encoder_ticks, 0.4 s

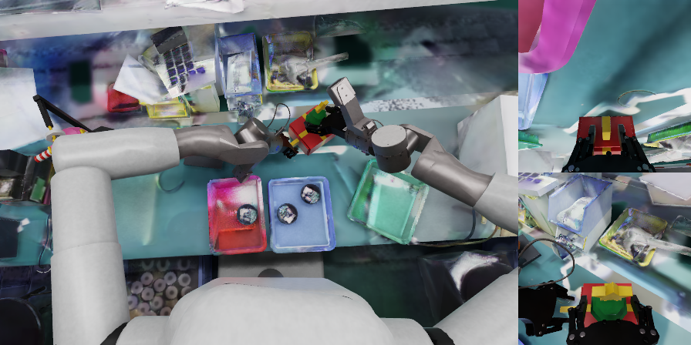R joints 79 61 -105 -108 83 18 -14, 501 -136 129, 61 46 -65, 61 -80 0, 70. L joints -84 18 113 -86 78 -32 -18, 450 -62 45, 30 -40 -86, 80 60 0, 35. Camera 138 3 855, 27 4 -96, 1 -100 -4
2950,2741,852,818,2987,2252,1894,70,1091,2248,3334,1068,2933,1681,1848,35

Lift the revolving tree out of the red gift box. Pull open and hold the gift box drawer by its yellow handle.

2949,2739,852,822,2984,2252,1901,7,1091,2242,3335,1075,2934,1675,1853,0
